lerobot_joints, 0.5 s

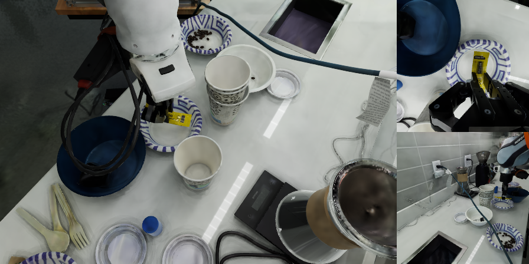R joints 5 34 12 -90 -9 123 -51, 675 174 73, 0 -1 -100, -95 32 0, 19. Camera 959 240 540, -46 1 -89, 1 100 0
{"j1.pos": 4.7, "j2.pos": 33.8, "j3.pos": 12.0, "j4.pos": -89.5, "j5.pos": -9.0, "j6.pos": 122.9, "j7.pos": -51.2, "grip.pos": 22}

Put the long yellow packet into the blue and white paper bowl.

{"j1.pos": 4.7, "j2.pos": 34.4, "j3.pos": 12.0, "j4.pos": -88.6, "j5.pos": -9.1, "j6.pos": 122.6, "j7.pos": -51.4, "grip.pos": 0}
